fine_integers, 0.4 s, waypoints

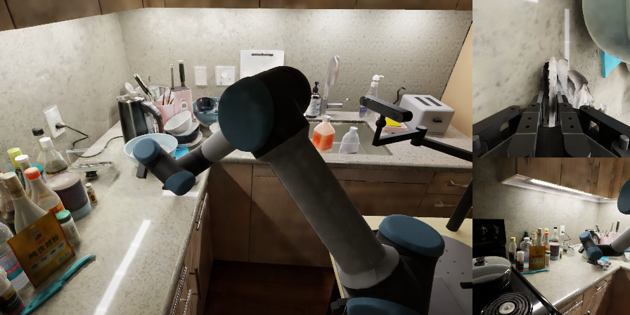R 747 -71 194, 25 -56 -79, 32 -72 62, 13. Camera 102 535 808, 44 -73 -52, -85 -52 0
74749,-7103,19416,24307,5226,1805,1326

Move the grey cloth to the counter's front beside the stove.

74176,-6090,22086,24307,5226,1805,0
